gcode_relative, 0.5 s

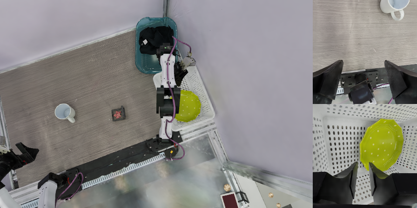R 279 -491 113, -39 -49 -78, -89 -1 45, 23. L 176 319 221, 58 -16 -80, -2 -98 18, 87. Camera 9 -263 1107, 19 -7 -98, -35 -94 0

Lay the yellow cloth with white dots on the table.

T1 G91 G1 X-0.4 Y0.4 Z1.0 A-0.1 B0.1 C0.1 S23.0
